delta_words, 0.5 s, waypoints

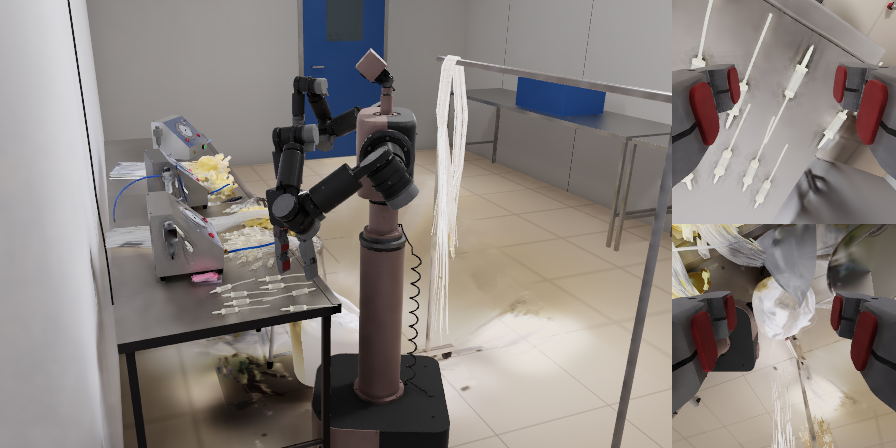R -160 717 2420, -4 100 1, 7 -1 100, 106. L -116 778 1699, 11 99 -5, 71 -12 -70, 103. Base. Camera 841, 0 34 94, 100 0 0

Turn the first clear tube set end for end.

R right 0 close 1 L left 46 up 2 away 45 tipnear 1 ccw 62 tipleft 7 open 3 B500500500
